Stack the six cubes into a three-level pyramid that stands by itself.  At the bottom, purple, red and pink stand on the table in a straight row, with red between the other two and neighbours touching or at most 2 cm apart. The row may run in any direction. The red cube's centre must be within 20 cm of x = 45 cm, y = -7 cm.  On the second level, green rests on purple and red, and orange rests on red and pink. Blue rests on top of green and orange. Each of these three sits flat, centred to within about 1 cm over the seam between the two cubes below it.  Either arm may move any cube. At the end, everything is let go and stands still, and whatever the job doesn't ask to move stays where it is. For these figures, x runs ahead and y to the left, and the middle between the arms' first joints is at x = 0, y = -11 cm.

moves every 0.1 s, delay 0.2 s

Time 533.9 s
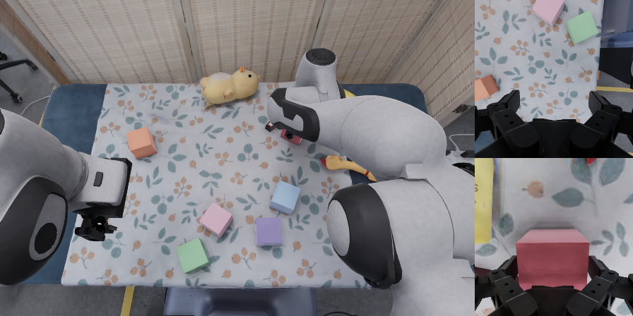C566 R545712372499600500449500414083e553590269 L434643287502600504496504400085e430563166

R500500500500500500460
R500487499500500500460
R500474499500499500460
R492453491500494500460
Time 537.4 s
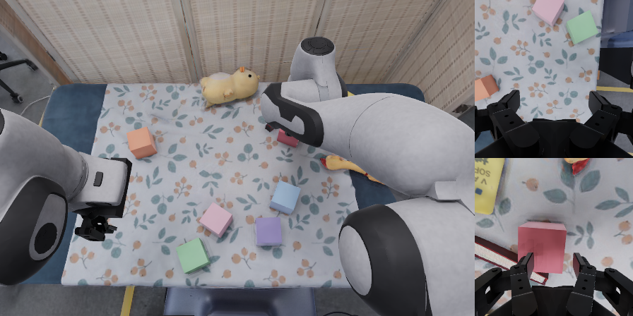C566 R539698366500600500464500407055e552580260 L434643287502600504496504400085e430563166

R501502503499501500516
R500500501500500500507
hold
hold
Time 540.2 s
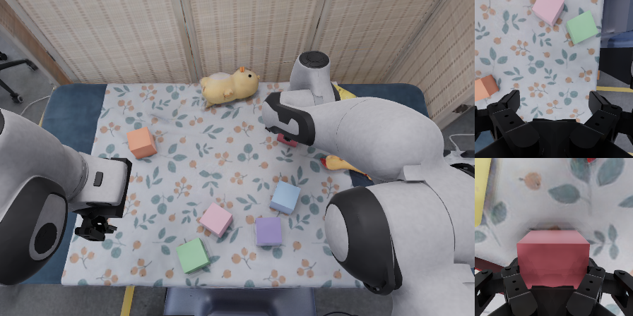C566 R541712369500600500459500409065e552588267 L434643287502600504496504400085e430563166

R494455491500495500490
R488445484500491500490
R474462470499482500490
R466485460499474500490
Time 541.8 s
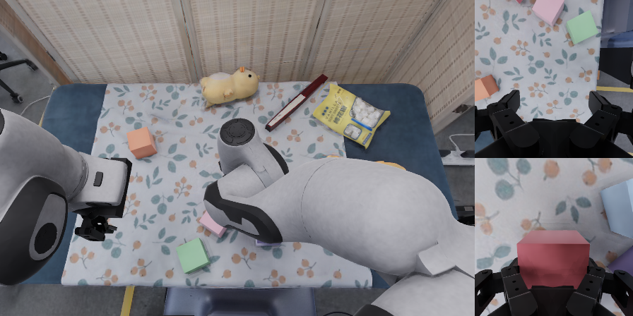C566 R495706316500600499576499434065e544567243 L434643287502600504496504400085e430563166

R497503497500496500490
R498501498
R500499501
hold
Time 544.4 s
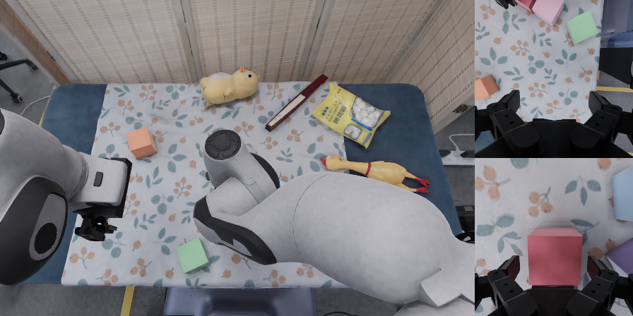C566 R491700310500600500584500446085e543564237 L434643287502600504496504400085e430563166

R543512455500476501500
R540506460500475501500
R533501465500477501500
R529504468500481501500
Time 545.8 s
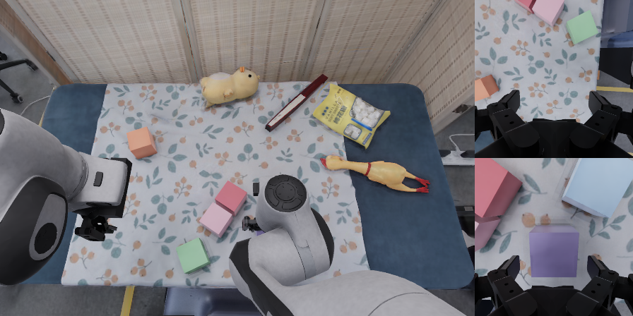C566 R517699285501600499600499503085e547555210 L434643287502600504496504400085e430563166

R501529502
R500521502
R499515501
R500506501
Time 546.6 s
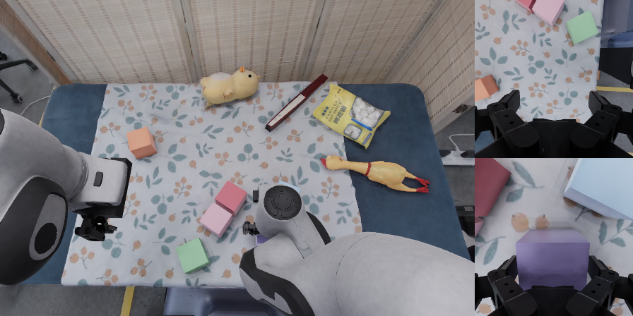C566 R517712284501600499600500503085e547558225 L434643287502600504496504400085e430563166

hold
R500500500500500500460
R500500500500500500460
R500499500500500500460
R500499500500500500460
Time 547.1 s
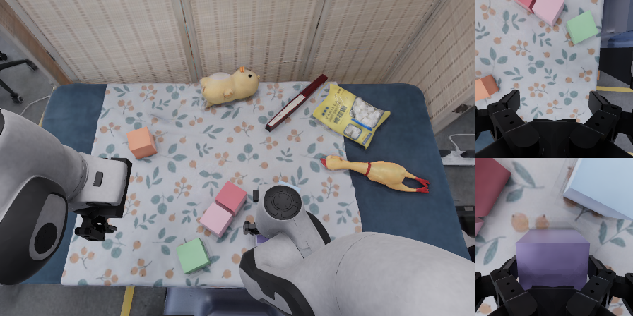C566 R517712284501600499600499503081e547558225 L434643287502600504496504400085e430563166

R500499500500500500460
R500500500500500500460
R500487500500501500460
R499475501
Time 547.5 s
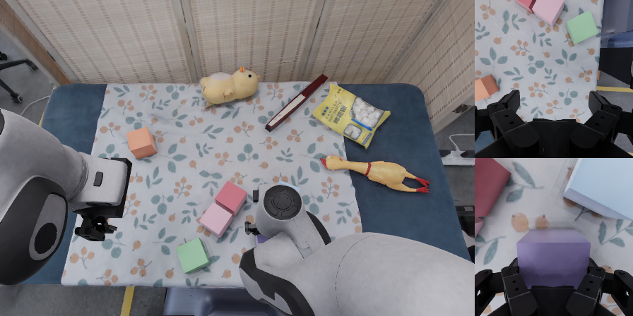C566 R518712284501600499600499503065e547558223 L434643287502600504496504400085e430563166

R498453505500502500490
R496443507500504500490
R492441518500507500490
R490446526499510500490
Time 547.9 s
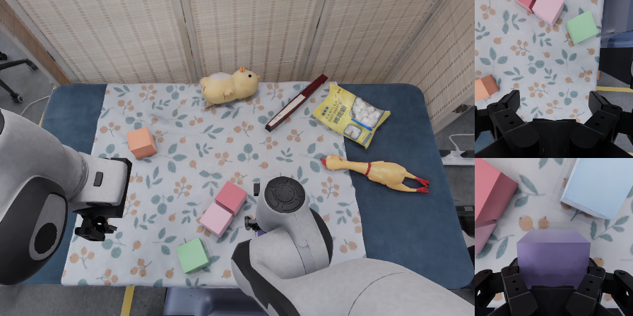C566 R517699286501600500600499499065e547555211 L434643287502600504496504400085e430563166

R488460539499515500490
R487468548499519500490
R483485554499521500490
R480496557499522500490
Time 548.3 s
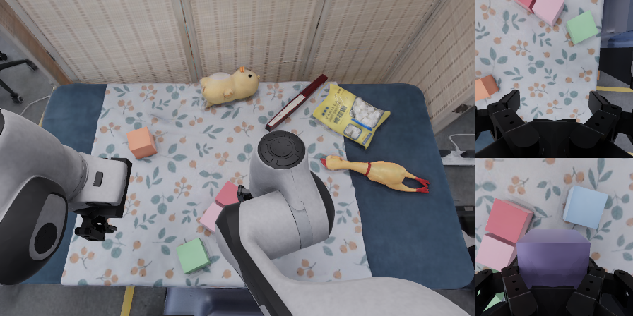C566 R512677299500600500598500480065e547555203 L434643287502600504496504400085e430563166

R482514555500521499490
R484527550500519499490
R491546530500511499490
R496557515500504499490
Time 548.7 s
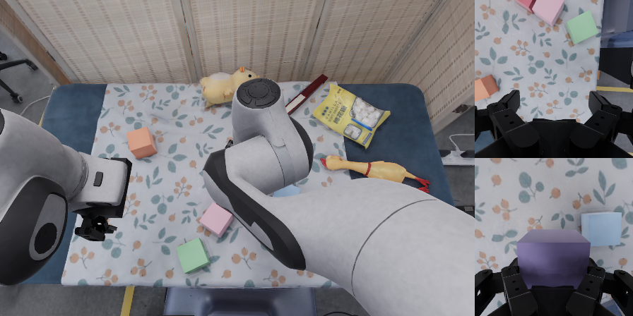C566 R504678321499600499587500450065e548559225 L434643287502600504496504400085e430563166

R499556503
R499549503
R501533503
R501523502
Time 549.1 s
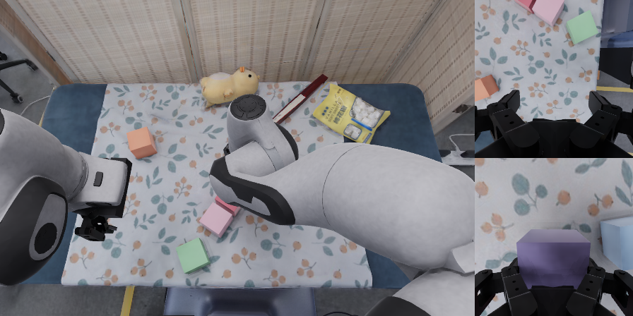C566 R502700326500600498583499444065e548567244 L434643287502600504496504400085e430563166

R500508502
R499502502
hold
hold
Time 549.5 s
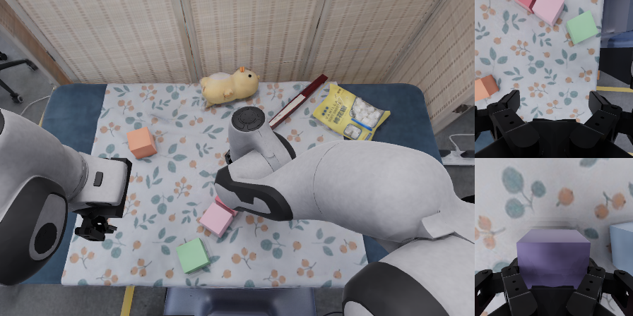C566 R502708327500600499583499444065e547571250 L434643287502600504496504400085e430563166

hold
hold
R499506498
R497511496
R497512497
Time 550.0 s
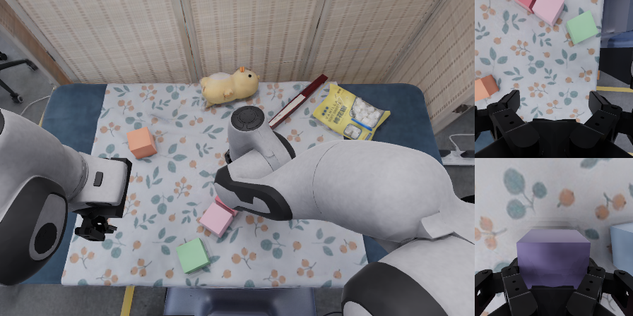C566 R502708327500600499583499444065e547571250 L434643287502600504496504400085e430563166

R499508500
R501502502
hold
hold
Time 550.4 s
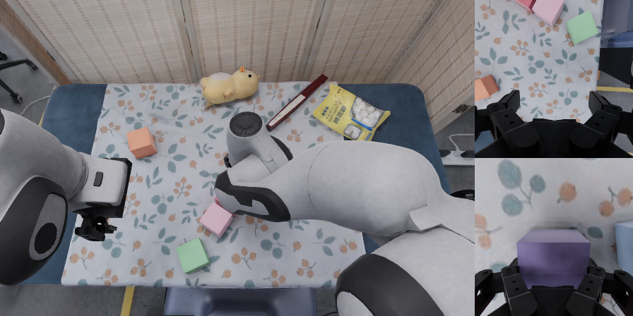C566 R501712326501600499583499444065e546572251 L434643287502600504496504400085e430563166

hold
R500501501500500500521 L497508511500498500500
R500500500500500500521 L495516522500497500500
R500487500500500500521 L490531541499495500500
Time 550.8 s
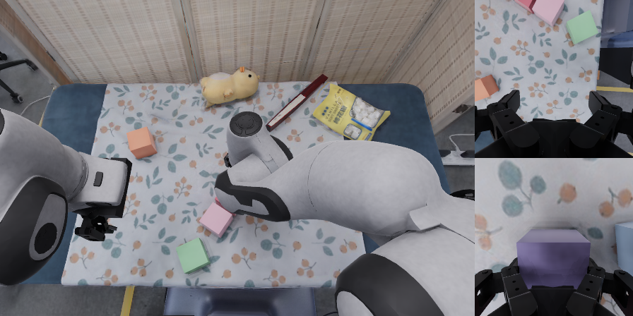C566 R501712326500600499583499444065e546572251 L434643287502600504496504400085e430562168

R500473500500500500513 L488536552498493500500
R504451498 L486539557498492500500
R508441495 L487537555499492501500
R531454488 L488535553500493501500
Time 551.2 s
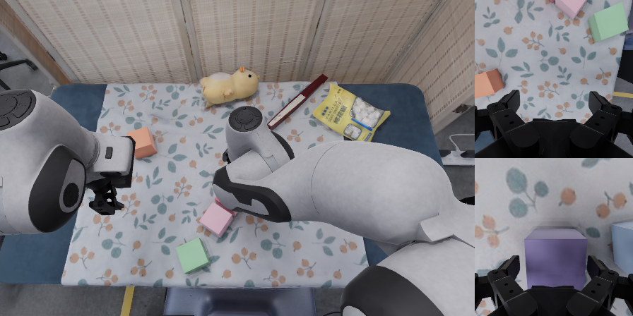C566 R501705327501600500583499444085e547569247 L429656304502600503505503400085e430556188

R549473483 L488536553499493500500
R562490481 L487538554499492500500
R559489483 L487538555499493500500
R556488482 L489538554499493500500
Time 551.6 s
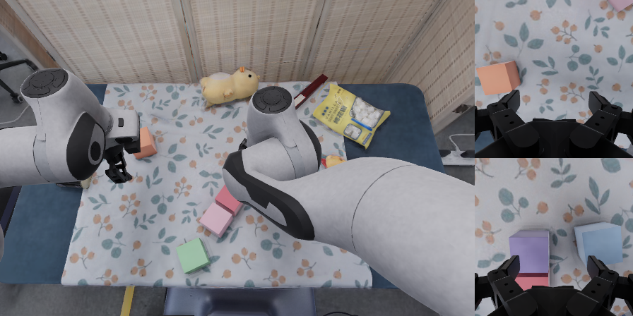C566 R517688323501600499583498444085e550560231 L423673326501600502516502401085e429556219

R558489481 L488538553498492500500
R559491481 L489535548499493500500
R558490482 L491531543499494500500
R557490482 L494522530499496500500
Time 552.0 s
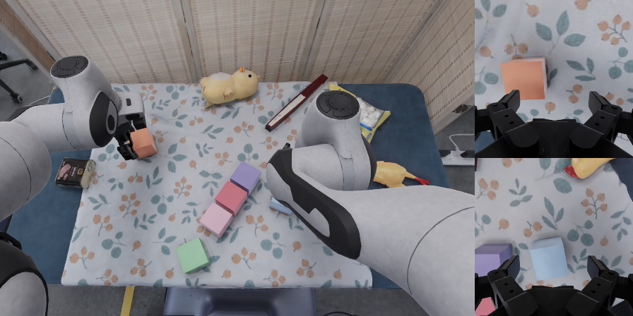C566 R542683317501600499583499444085e553556219 L417689348501600500527500404085e428566245

R557490483 L496516520
R558491482 L498507507
R558491482 L500501502
R552491484
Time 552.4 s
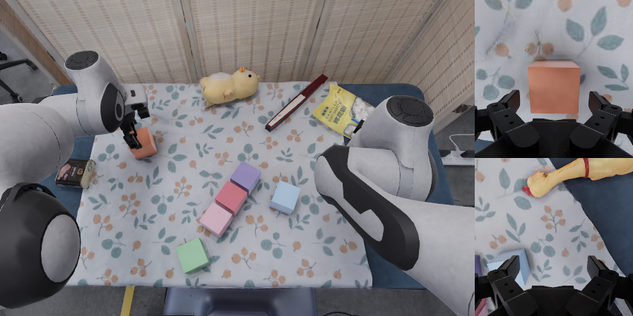C566 R568679311501600499583499444085e555555211 L414698359501600500532499405085e426576257

R546492486
R531494490
R521496493
R507498497
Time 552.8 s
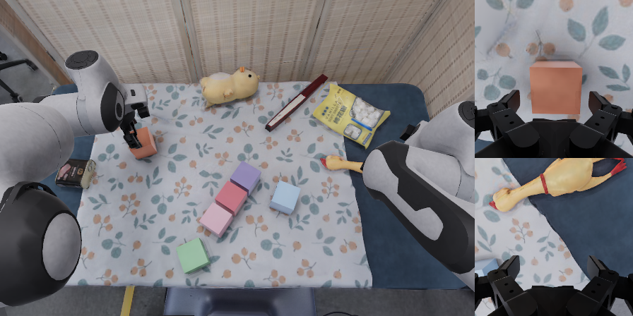C566 R590676306501600499583499444085e557554208 L414698359501600500532499405085e426576258

R501499498
hold
hold
hold
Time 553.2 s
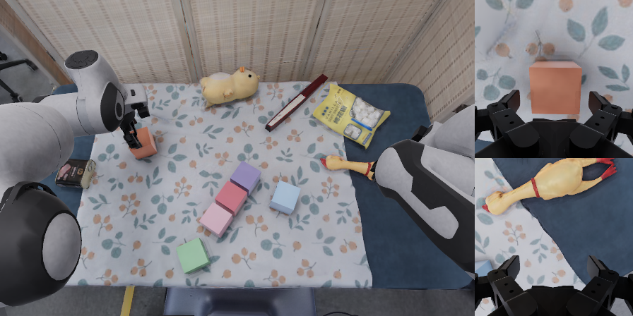C566 R593675305501600499583499444085e557554208 L414698359501600499532499405085e426576258

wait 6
L500510499
L500520499
L499527499
L499526500
L500518500
L500513501
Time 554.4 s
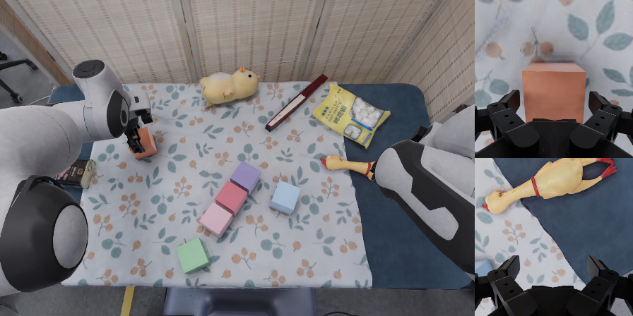C566 R593675305500600499583499444085e557554208 L414707359501600499532499405085e426579261

L500506501
hold
hold
hold
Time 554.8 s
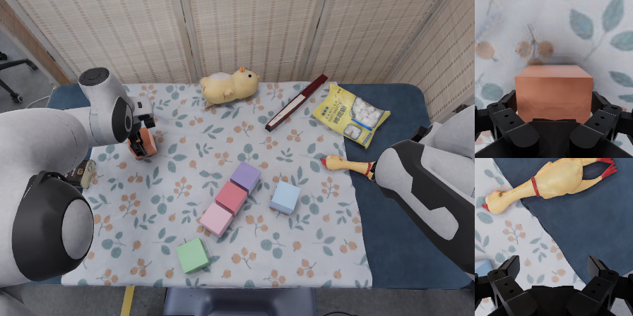C566 R593675305500600499583499444085e557554208 L415711359501600499532499405085e426581263

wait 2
L500499500500499500460
L500499500500499500460
L500499499500500500460
L500500499500500500460
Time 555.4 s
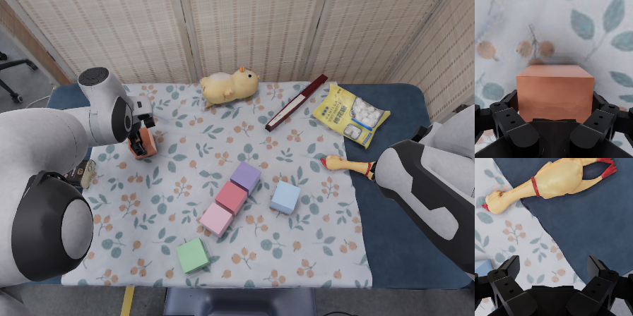C566 R593675305500600499583499444085e557554208 L414711359501600499532499405076e426581263

L500500499500500500460
L500500500500500500460
L505488495500498500460
L511476491500497500490
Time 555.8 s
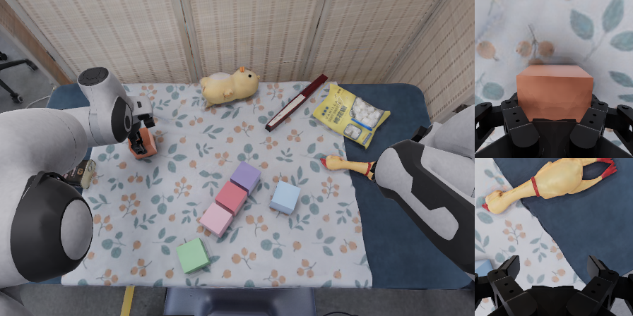C566 R593675305500600499583499444085e557554208 L414711359501600499532499405065e426580262

L529465475500493500490
L542466462500489501490
L551475454500487501490
L549480456501487501490
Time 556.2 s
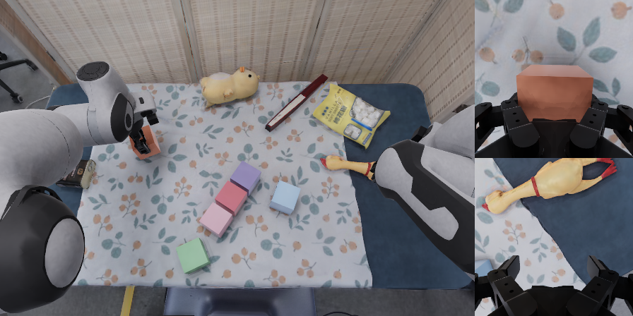C566 R593675305500600499583499444085e557554208 L423701353501600499540499408065e429574255

L547484457501487501490
L548485455500487501490
L550488454500487500490
L550490455500486500490
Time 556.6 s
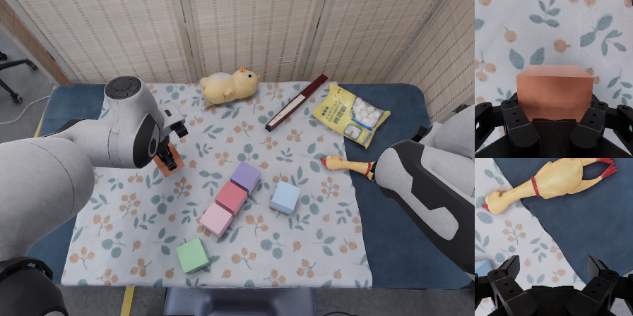C566 R593675305500600499583499444085e557554208 L445692334501600500558499418065e435563238

L550493455501486501490
L551493455501486501490
L547497460501488500490
L540500465500489500490
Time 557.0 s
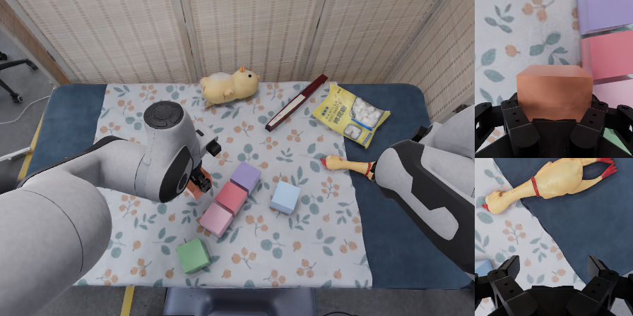C566 R593675305500600499583499444085e557554208 L468689315501600500573499432065e438558225

L527505477500492500490
L518506485500495500490
L506504496
L502502500
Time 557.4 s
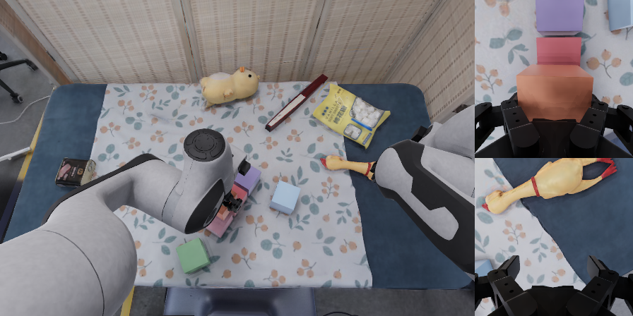C566 R593675305500600499583499444085e557554208 L484689302501600500582499443065e440556219

L501500502
hold
hold
hold
hold
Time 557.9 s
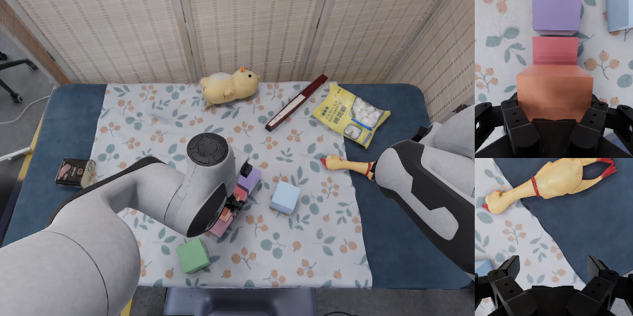C566 R593675305500600499583499444085e557554208 L485690301501600500583499444065e440557219

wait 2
L500505499
L500510498
L500511499
L500508500
L500502500
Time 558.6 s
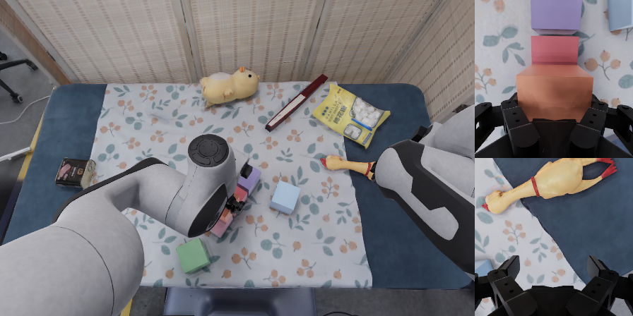C566 R593675305500600499583499444085e557554208 L485692301501600499583499444065e441557221

hold
hold
hold
L500500500501500500521
L500500500501500500521
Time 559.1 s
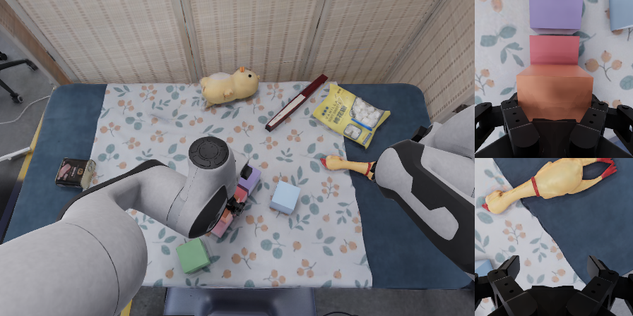C566 R593675305500600499583499444085e557554208 L485694301501600499583499444065e441557222

L499485500500500500521
L499470499500500500513
L494449491500504500500
L489442483500508500500
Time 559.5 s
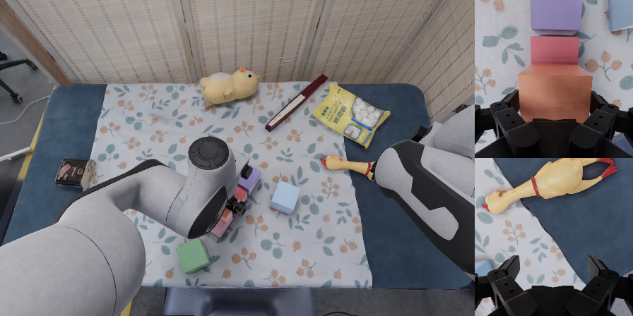C566 R593675305500600499583499444085e557554208 L485690301501600500583500444083e440557219

L476471464499516500500
L466503450499524500500
L463534446499524499500
L468536452501522498500
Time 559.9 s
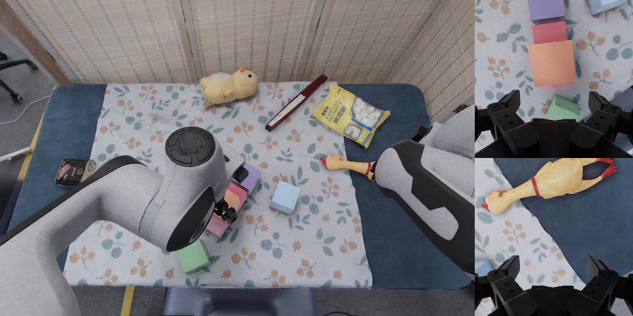C566 R593675305500600499583499444085e557554208 L478674291499600500571500429085e431554199

L475537463501518499500
L480539470501514499500
L489532485501509500500
L495524494500504500500
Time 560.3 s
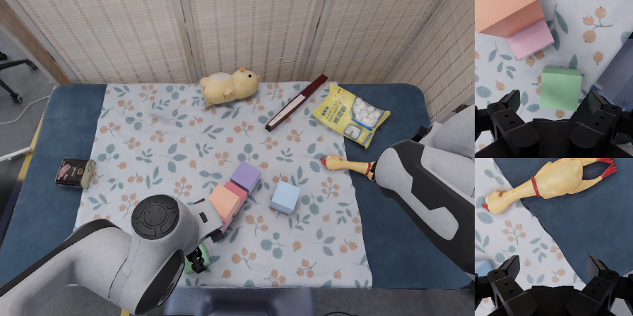C566 R593675305500600499583499444085e557554208 L465689271500600500546500411085e425556188

L500510501
L500502501
L501498501
hold
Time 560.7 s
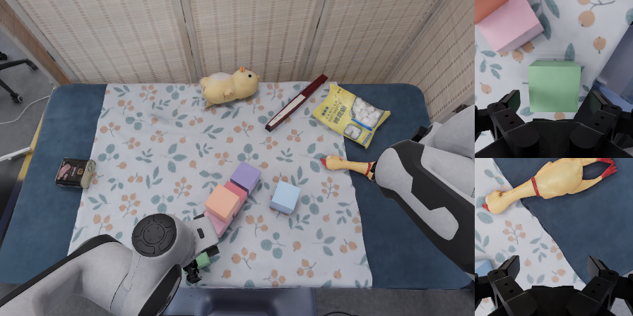C566 R593675305500600499583499444085e557554208 L463698268500600500541500409085e427555194

hold
hold
L500510500
L500521500
L500529501
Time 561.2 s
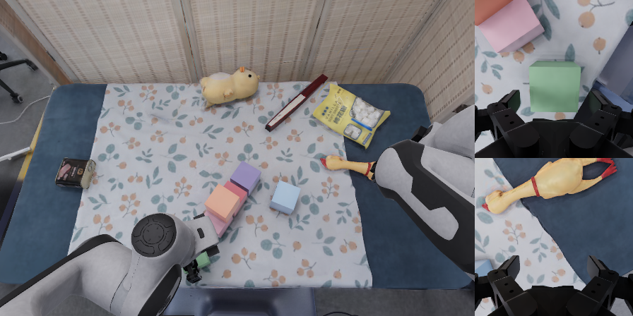C566 R593675305500600499583499444085e557554208 L463698268500600500541500409085e427555195

L500529501
L500520502
L500515502
L501506501
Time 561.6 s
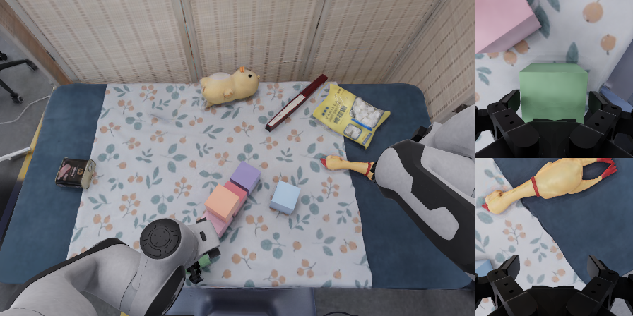C566 R593675305500600499583499444085e557554208 L463709268500600499541499409085e434554208

L500502500
hold
hold
hold
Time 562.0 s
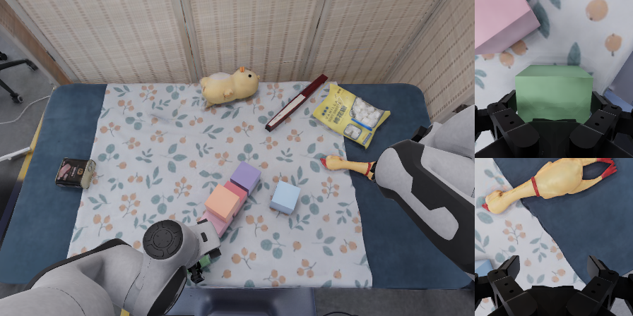C566 R593675305500600499583499444085e557554208 L463711268500600499541499409085e436555213

L500499500500500500460
L500499500500500500460
L500500500500500500460
L500500500500500500460
L500500500500500500460
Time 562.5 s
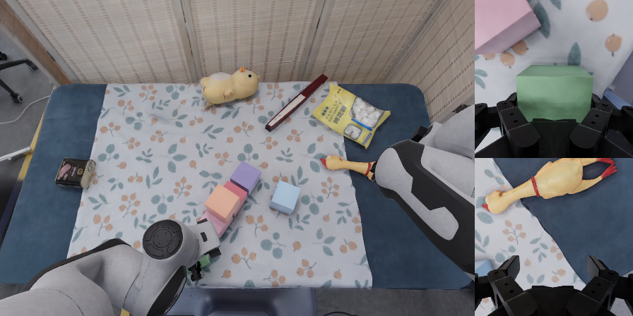C566 R593675305500600499583499444085e557554208 L463711268500600500541499409068e436555213

L500500500500500500460
L500486500500499500460
L501472501
L503447505500499500490
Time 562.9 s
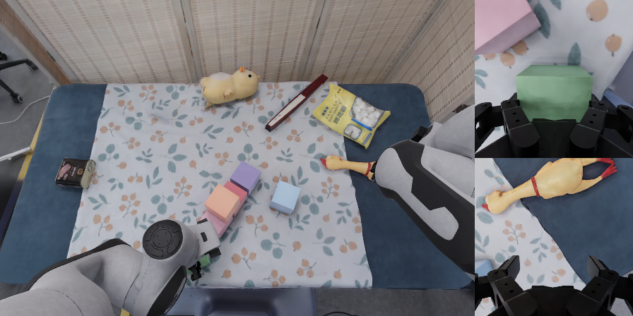C566 R593675305500600499583499444085e557554208 L463710268500600500541499409065e435555210

L506435507500498500490
L511431514500495500490
L515436519499493500490
L521445529499491500490
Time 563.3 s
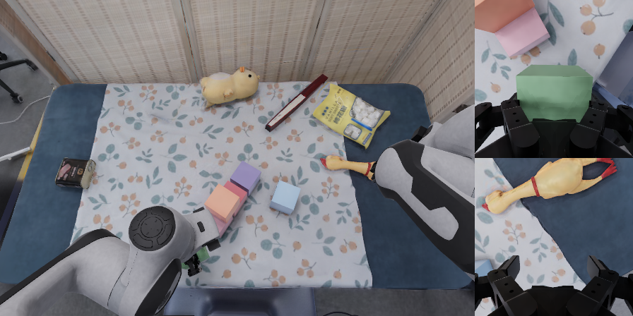C566 R593675305500600499583499444085e557554208 L465688271501600501544501410065e425556188

L526449536499489500490
L532460543499487500490
L535468548498485500490
L538480554499484500490
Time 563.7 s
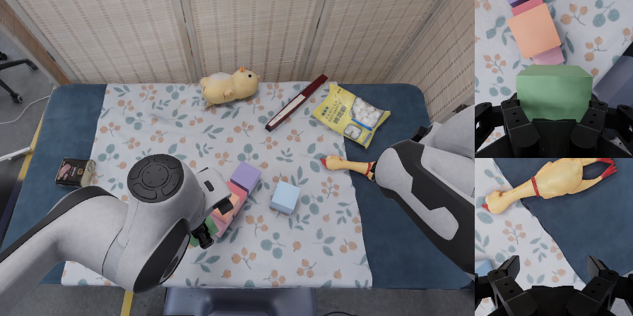C566 R593675305500600499583499444085e557554208 L474665284501600501557500418065e425557185

L539486555499484500490
L539499555499484501490
L538508555499483501490
L523536534500490501490
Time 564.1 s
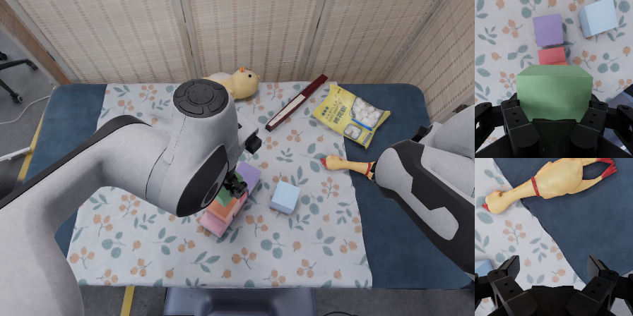C566 R593675305500600499583499444085e557554208 L489658307501600501575499434065e435555206

L508558512
L499564498
L501554501
L502535503
